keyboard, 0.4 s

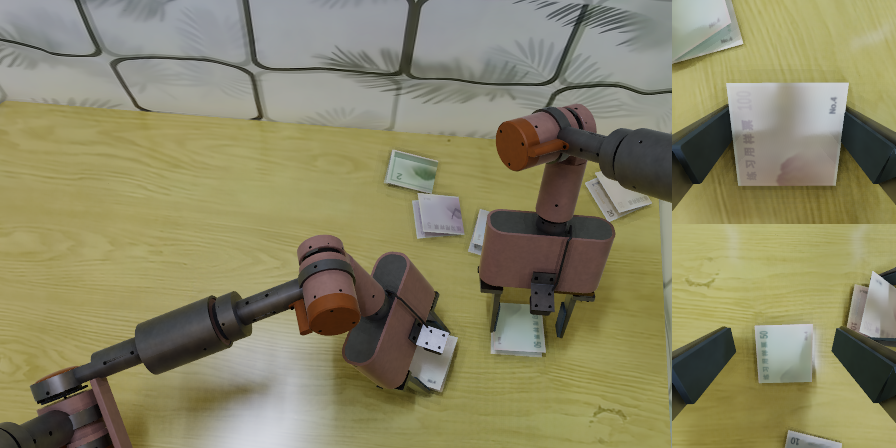R 243 1109 319, -5 87 -50, -100 -1 8, 78. L 122 1157 285, 47 86 -17, -36 1 -93, 74. Camera 1175, 0 93 38, 100 0 0

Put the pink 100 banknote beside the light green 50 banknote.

L> f1 s1 z4
